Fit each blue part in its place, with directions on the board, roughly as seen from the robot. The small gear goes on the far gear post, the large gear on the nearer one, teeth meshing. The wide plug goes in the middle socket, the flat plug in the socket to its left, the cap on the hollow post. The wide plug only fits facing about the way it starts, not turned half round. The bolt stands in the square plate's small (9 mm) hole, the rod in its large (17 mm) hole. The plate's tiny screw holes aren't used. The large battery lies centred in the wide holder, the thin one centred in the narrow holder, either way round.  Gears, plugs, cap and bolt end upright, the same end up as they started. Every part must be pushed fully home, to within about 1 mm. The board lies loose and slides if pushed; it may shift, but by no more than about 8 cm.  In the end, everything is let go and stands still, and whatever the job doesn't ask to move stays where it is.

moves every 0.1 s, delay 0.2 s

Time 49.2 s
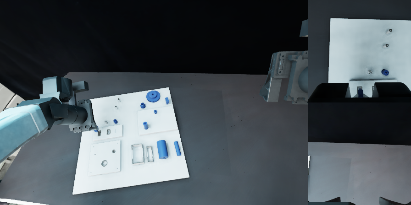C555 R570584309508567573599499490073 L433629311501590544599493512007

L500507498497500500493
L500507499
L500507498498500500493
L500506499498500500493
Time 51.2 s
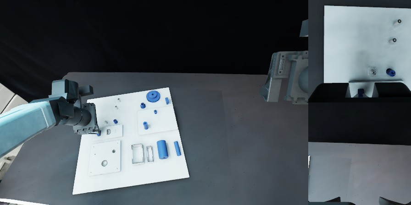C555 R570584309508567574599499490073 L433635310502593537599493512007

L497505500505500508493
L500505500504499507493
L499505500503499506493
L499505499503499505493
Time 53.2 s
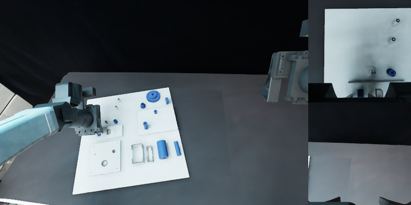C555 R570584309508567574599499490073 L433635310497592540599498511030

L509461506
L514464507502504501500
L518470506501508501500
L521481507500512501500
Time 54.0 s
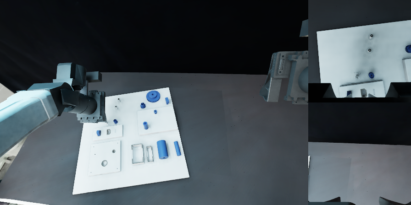C555 R570584309508567574599499490073 L442623317502590543600500496030

L511509508499505500500
L507506511502503500500
L506503513503502500500
L507503513504502500500
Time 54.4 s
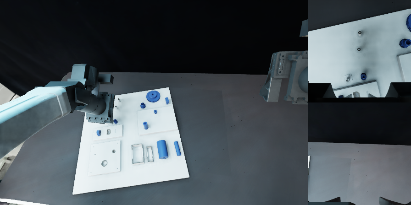C555 R570584309508567574599499490073 L446628316503593537600500491030

L507505512503501500500
L506505511503501500500
L505506510
L504504508
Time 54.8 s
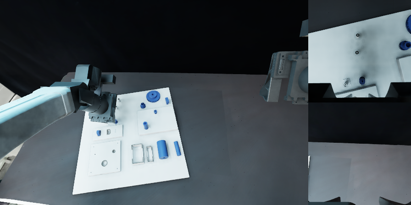C555 R570584309508567574599499490073 L447630318504592538599500489030

L504502507
L503501505
L503501504
L503501504
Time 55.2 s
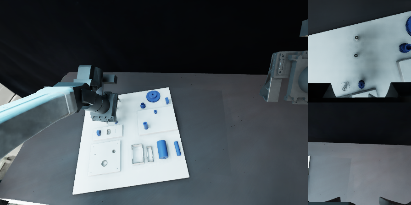C555 R570584309508567574599499490073 L447631320504592539599500489030

L503501503
L502501503
L500500502
hold
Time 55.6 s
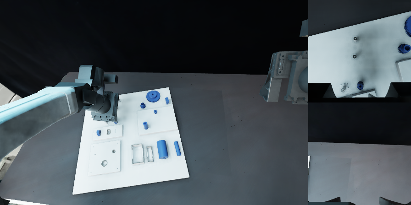C555 R570584309508567574599499490073 L448631320505592540599500488030

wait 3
L499504502
L498508504500499499500
L499511505
L498511505
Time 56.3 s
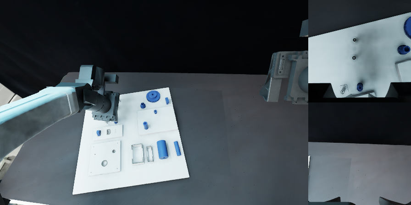C555 R570584309508567574599499490073 L448632321505591540599500488030

L498510505
L498510504
L498510503
L498510503
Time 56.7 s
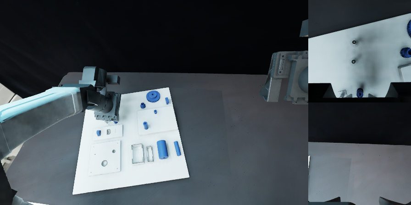C555 R570584309508567574599499490073 L448635323505591540599500488030

L497508501
L497506500
L497504498
L497503497
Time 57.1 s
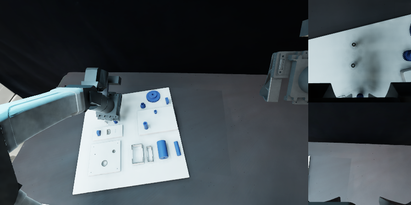C555 R570584309508567574599499490073 L449637324505591541599500488030

L497504497
L497504496
L498504496
L498504496
L498503496
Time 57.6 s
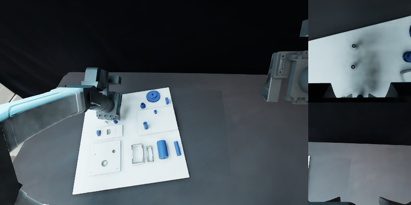C555 R570584309508567574599499490073 L449637324505591542599500488030

L498502497
L499501498
hold
hold
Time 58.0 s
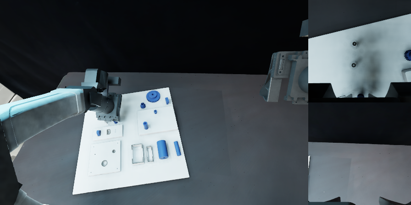C555 R570584309508567574599499490073 L448637324504591541599500489030

hold
L500500500500500500470
L500500500500500500470
L500500500500500500484
L500500500499500500489
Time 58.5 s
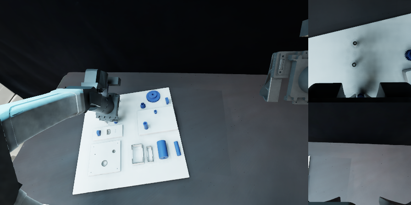C555 R570584309508567574599499490073 L448637324504591541599500489011

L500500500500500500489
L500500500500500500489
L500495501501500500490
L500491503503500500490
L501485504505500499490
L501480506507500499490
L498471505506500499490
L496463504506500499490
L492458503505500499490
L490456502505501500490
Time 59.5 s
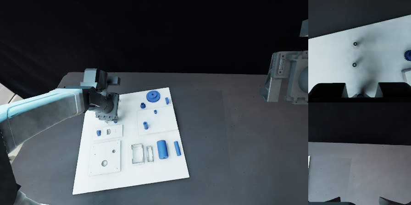C555 R570584309508567574599499490073 L447636323504591542599500490011

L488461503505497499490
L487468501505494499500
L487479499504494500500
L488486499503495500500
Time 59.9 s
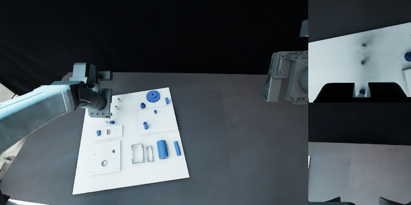C555 R570584309508567574599499490073 L443629323503590543600500494000

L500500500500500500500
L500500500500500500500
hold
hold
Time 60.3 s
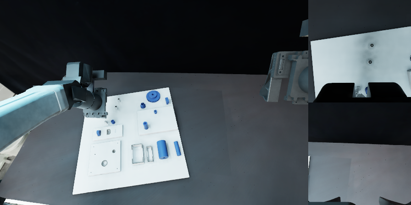C555 R570584309508567574599499490073 L441629323501590544600500498000

L507498496499498500521
L511498493499495500521
L509498493499495500518
L511497490498493501500
L509496489497491502500
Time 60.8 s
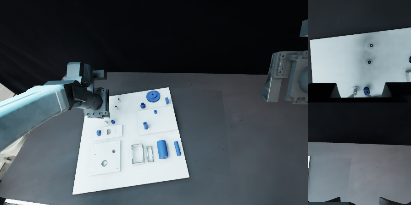C555 R570584309508567574599499490073 L443629323502590543600498501022

L507496488497490502500
L504495490498493502500
L501497494499495502500
L500500496499497503500
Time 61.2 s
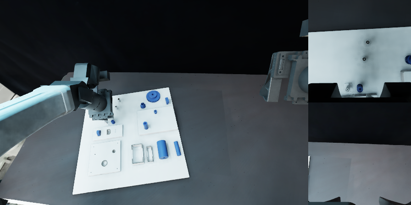C555 R570584309508567574599499490073 L446629321500591541600497508022

L501502497499498503500
L502505497499499503500
L502505497
L501504497
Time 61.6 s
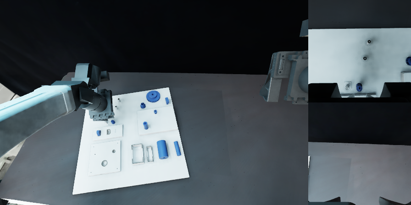C555 R570584309508567574599499490073 L446630321498591541599497511022

L500502499
hold
hold
L500505501
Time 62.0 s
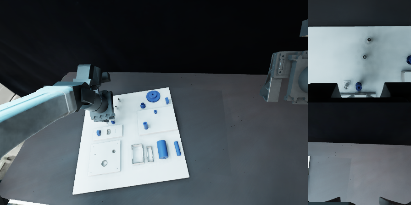C555 R570584309508567574599499490073 L446630320498592540599497511022

L500509503
L498512505
L497511506501499502500
L497508508
